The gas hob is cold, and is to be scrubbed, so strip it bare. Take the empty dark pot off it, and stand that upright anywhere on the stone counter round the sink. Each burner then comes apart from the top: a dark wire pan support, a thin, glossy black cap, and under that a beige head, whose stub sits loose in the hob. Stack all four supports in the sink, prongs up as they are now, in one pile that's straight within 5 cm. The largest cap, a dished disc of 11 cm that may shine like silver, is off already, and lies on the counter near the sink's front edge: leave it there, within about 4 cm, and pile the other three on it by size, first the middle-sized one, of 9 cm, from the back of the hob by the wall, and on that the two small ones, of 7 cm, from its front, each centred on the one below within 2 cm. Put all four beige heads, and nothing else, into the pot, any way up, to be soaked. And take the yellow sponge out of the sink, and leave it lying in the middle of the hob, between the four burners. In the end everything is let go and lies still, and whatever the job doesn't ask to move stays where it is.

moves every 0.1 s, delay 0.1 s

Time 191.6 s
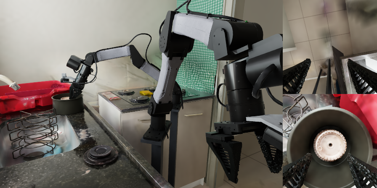C514 R410570507456589489477501597086 L554557322510595469404500471093

R554437522498504509505
R557441523499505508505
R560448526499506506505
R561453528499506505500
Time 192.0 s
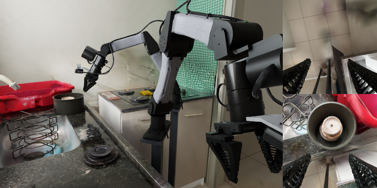C514 R430555511452587489480501598092 L554557322510595469404500471093

R552459525500506505500
R543465521500505504500
R526476515500504503500
R513485512500503503500
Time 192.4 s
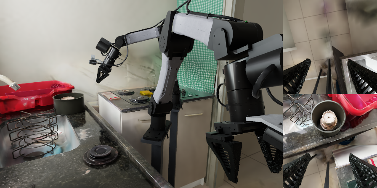C514 R443545516448585491483500599093 L554557322510595469404500471093

R506490510500503502500
R505491509500502502500
R504489509500502503500
R504489509500502503500
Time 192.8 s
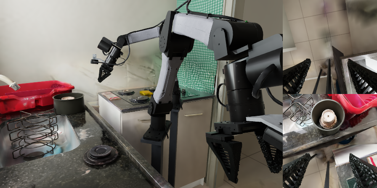C514 R444546516449586491483500599093 L554557322510595469404500471093

R504488509500502503500
R503488507500502503500
R502491504
R501497502
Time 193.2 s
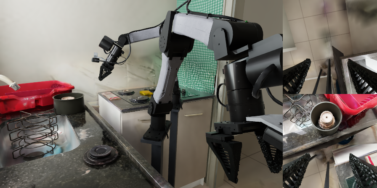C514 R445543518447584492485500599093 L554557322510595469404500471093

hold
hold
hold
hold
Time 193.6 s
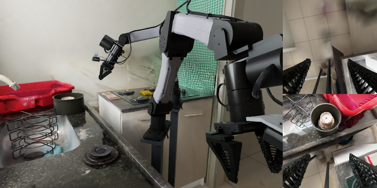C514 R445543518446584492485500599093 L554557322510595469404500471093

hold
hold
hold
hold
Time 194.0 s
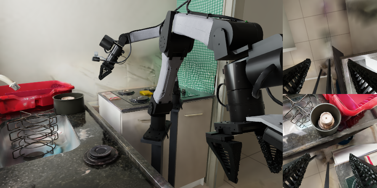C514 R445543518446584492485500599093 L554557322510595469404500471093

hold
hold
hold
hold
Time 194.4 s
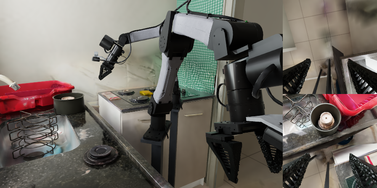C514 R445543518446584492485500599093 L554557322510595469404500471093

done
